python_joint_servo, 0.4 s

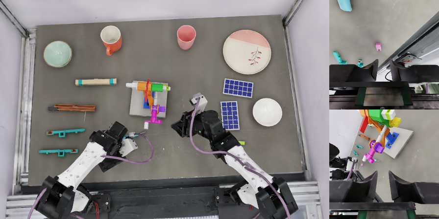R joints 29 72 37 5 -19 26, 278 -71 136, 54 69 -48, 43 -72 -54, 34. L joints -34 82 50 -64 1 27, 147 225 63, -11 6 -99, -88 -48 7, 37. Camera -14 -11 1441, 26 -1 -97, -5 -100 0
right.servo_j([0.507, 1.258, 0.647, 0.079, -0.333, 0.448])
right.gripper.move(0.034)
left.servo_j([-0.599, 1.430, 0.875, -1.123, 0.010, 0.477])
left.gripper.move(0.037)

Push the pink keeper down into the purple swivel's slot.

right.servo_j([0.500, 1.253, 0.618, 0.104, -0.379, 0.428])
left.servo_j([-0.609, 1.427, 0.846, -0.960, -0.015, 0.463])
left.gripper.move(0.038)
